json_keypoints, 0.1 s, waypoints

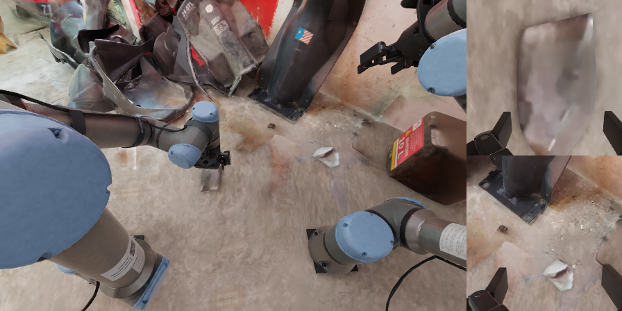R 373 -407 425, 49 1 -87, -1 -100 -2, 88. L 318 55 28, -1 0 -100, 9 100 0, 87. Camera -110 6 749, 56 -5 -83, -4 -100 3
{"right": {"points": [315.1, -408.4, 529.5, 373.8, -353.3, 425.5, 373.0, -460.8, 423.7]}, "left": {"points": [319.1, 54.4, 147.5, 323.5, 108.0, 27.6, 313.3, 1.2, 27.5]}}

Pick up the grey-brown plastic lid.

{"left": {"points": [312.1, 55.4, 132.9, 317.0, 109.0, 13.0, 306.5, 2.3, 12.8]}}
